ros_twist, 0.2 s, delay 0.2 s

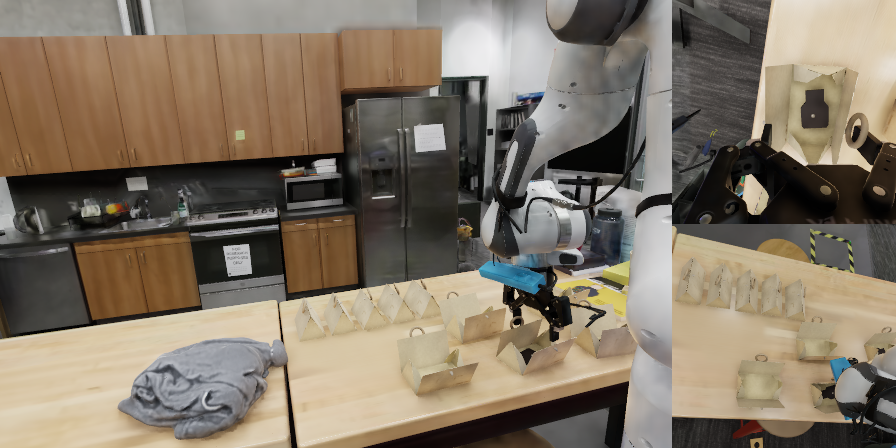R 358 -149 73, -9 -3 -100, 99 13 -9, 89. Camera -216 438 539, 94 -24 -25, -26 -96 -7

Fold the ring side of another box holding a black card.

twist: {linear: {x: -0.005, y: 0.002, z: -0.038}, angular: {x: 0.00, y: 0.00, z: 0.00}}
gripper: {position: 0.089}
